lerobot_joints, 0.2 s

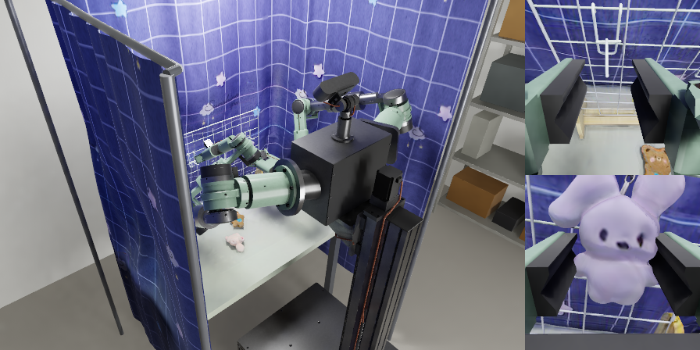R joints -16 96 120 91 12 -110 -24, 575 -139 291, 100 -2 -9, -1 -99 17, 46. L joints 33 95 -38 -115 3 123 -68, 528 152 409, 79 -3 -61, -1 -100 2, 29. Camera -684 852 1265, 63 -53 -56, -65 -76 0
{"right_j1.pos": -16.5, "right_j2.pos": 95.7, "right_j3.pos": 119.8, "right_j4.pos": 90.6, "right_j5.pos": 12.4, "right_j6.pos": -110.2, "right_j7.pos": -24.3, "right_grip.pos": 61, "left_j1.pos": 33.3, "left_j2.pos": 94.8, "left_j3.pos": -38.2, "left_j4.pos": -114.7, "left_j5.pos": 3.0, "left_j6.pos": 123.1, "left_j7.pos": -68.3, "left_grip.pos": 39}

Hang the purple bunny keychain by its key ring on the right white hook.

{"right_j1.pos": -17.2, "right_j2.pos": 94.9, "right_j3.pos": 121.0, "right_j4.pos": 90.4, "right_j5.pos": 10.8, "right_j6.pos": -110.5, "right_j7.pos": -25.6, "right_grip.pos": 48, "left_j1.pos": 33.2, "left_j2.pos": 94.6, "left_j3.pos": -38.3, "left_j4.pos": -114.5, "left_j5.pos": 2.9, "left_j6.pos": 123.2, "left_j7.pos": -68.3, "left_grip.pos": 40}
